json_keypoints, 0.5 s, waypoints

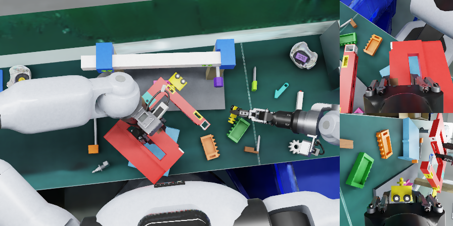R 295 -222 105, 31 83 -47, 2 49 87, 45. L 246 17 139, -25 -25 -94, -65 76 -3, 44. Camera 120 -3 1273, 17 -2 -99, -11 -99 0
{"right": {"points": [258.7, -320.5, 161.7, 294.9, -237.6, 76.4, 296.1, -205.4, 133.1]}, "left": {"points": [276.3, 46.4, 251.0, 225.7, 41.0, 137.8, 267.1, -7.4, 139.5]}}

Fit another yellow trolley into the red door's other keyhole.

{"right": {"points": [259.1, -278.9, 133.9, 317.0, -175.3, 113.6, 315.7, -172.6, 133.4]}, "left": {"points": [276.5, 46.1, 251.2, 240.0, 24.2, 138.5, 253.0, 9.1, 139.1]}}
